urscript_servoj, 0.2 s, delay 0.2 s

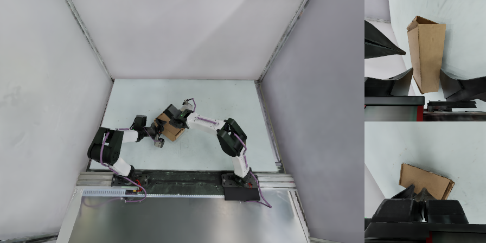R joints 53 116 90 -34 23 77, 327 68 94, 59 12 -80, -37 -84 -40, 0. L joints -13 92 29 13 45 112, 316 139 47, 30 -79 -54, -46 37 -81, 73. Camera -179 2 985, 50 2 -87, 1 -100 -1
servoj([0.9180, 2.0267, 1.5671, -0.5956, 0.4044, 1.3474]) # right
rq_move(255) # right
servoj([-0.2190, 1.5991, 0.5059, 0.2270, 0.7799, 1.9538]) # left
rq_move(44) # left

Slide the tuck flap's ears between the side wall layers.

servoj([0.9180, 2.0267, 1.5681, -0.5956, 0.4045, 1.3474]) # right
servoj([-0.2110, 1.5841, 0.4861, 0.2250, 0.7850, 1.9622]) # left
rq_move(68) # left
